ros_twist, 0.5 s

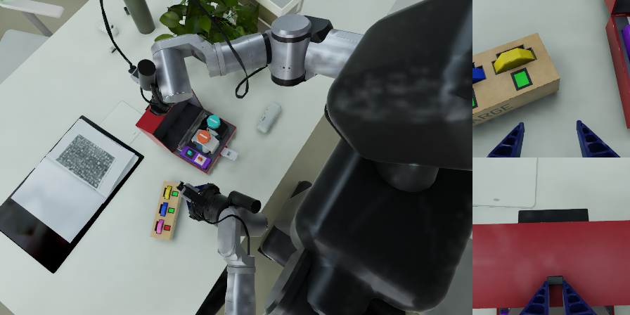R 561 -2 179, 43 3 -90, 6 -100 0, 14. L 346 183 56, 73 4 -68, 5 -100 0, 49. Camera 154 190 918, 15 -22 -96, -83 -56 0

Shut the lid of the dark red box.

right_twist: {linear: {x: -0.040, y: -0.001, z: 0.013}, angular: {x: 0.00, y: -0.07, z: 0.01}}
right_gripper: {position: 0.000}
left_twist: {linear: {x: 0.000, y: 0.000, z: 0.000}, angular: {x: 0.00, y: 0.00, z: 0.00}}
left_gripper: {position: 0.048}
